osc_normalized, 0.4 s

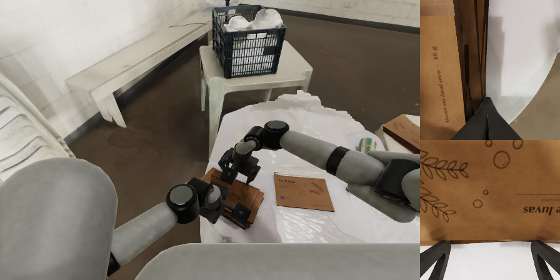R 476 -28 20, -12 9 -99, 52 86 1, 81. L 353 44 12, 5 -15 -99, -85 51 -13, 0. Base. Camera 65 58 630, 70 1 -72, 0 -100 -1

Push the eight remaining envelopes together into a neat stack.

[0.030, -0.018, -0.023, 0.000, 0.000, 0.000, -0.81, 0.000, 0.000, 0.000, 0.000, 0.000, 0.000, 1.00, 0.000, 0.000, 0.000]
